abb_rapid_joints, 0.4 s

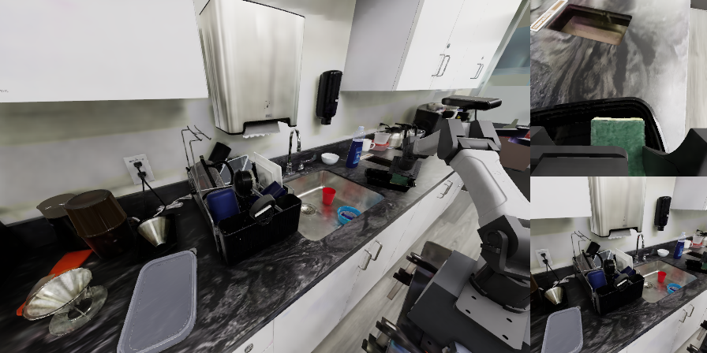R joints -54 159 128 -15 13 13, 354 -539 189, 22 -68 -70, -95 -31 0, 62. Camera 84 463 620, 75 -47 -47, -53 -84 -1
MoveAbsJ [-54.2,159.2,127.9,-14.7,12.8,12.6], vmax, fine, tool0;
g_MoveTo 61.8;

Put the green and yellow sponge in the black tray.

MoveAbsJ [-54.1,160.5,128.2,-13.9,12.7,12.7], vmax, fine, tool0;
g_MoveTo 61.2;
